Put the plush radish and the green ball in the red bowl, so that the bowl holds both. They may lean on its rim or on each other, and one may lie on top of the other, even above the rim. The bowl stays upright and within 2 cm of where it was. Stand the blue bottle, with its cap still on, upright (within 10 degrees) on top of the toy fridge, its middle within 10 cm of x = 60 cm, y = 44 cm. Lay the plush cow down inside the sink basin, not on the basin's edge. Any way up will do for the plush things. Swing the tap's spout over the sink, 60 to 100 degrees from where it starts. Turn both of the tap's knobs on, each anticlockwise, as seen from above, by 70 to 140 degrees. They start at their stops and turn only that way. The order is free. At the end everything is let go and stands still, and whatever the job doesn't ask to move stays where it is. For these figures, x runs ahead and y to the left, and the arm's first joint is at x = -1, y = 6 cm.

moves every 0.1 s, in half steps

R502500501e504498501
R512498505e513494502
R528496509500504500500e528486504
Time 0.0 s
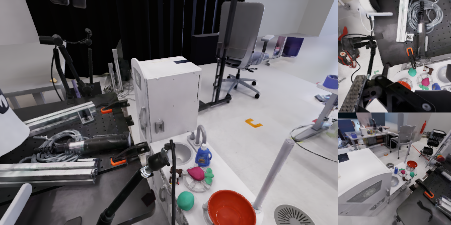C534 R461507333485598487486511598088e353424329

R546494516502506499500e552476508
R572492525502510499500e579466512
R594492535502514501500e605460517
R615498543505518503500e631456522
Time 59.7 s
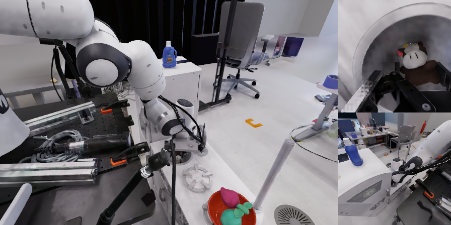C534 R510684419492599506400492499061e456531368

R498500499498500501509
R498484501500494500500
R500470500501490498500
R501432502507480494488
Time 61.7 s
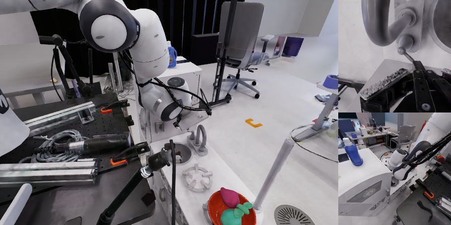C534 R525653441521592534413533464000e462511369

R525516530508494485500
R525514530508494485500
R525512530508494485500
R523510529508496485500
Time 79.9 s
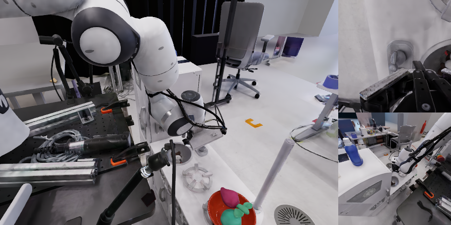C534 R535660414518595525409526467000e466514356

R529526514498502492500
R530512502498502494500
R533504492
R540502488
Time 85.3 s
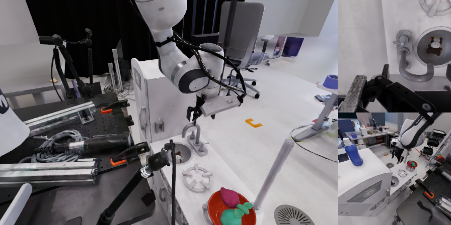C534 R538620410506598521407513465088e466477351

R501504502
hold
hold
hold
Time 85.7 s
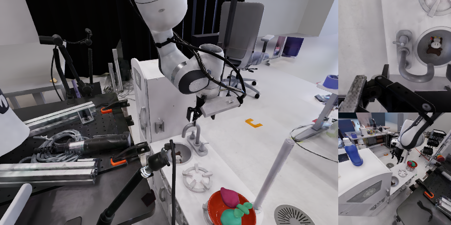C534 R538621410506598521407513465088e467478351

hold
hold
hold
hold
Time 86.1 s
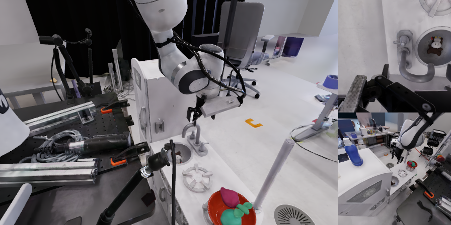C534 R538621410506598521407514465088e467478351

hold
hold
hold
hold
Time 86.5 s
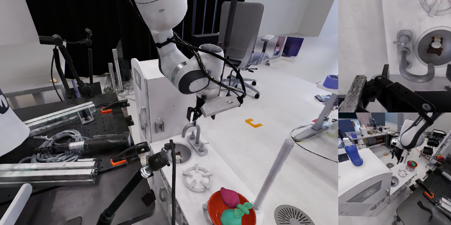C534 R538621410506598521407514465088e467478351

hold
hold
hold
hold
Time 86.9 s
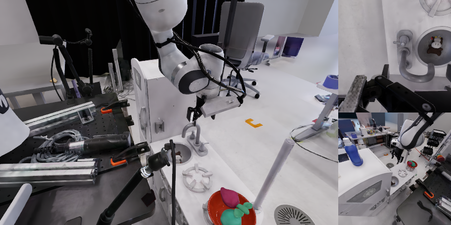C534 R538621410506598521407514465088e467478351

done
